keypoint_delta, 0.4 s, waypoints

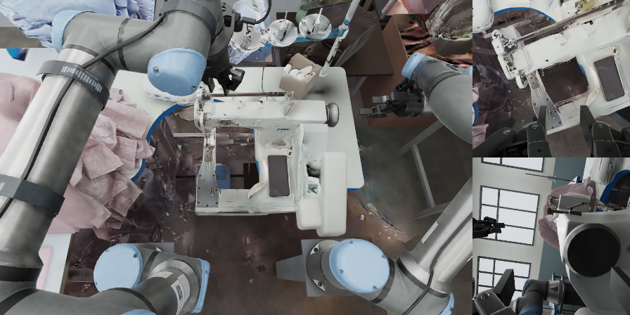R 428 772 509, -100 0 -2, 0 99 17, 87. L -40 569 425, 8 99 10, 94 -4 -33, 34. Camera 997, 0 92 39, 100 0 0

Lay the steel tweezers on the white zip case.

R500500500499496499500505501 L553431381507497527501492536
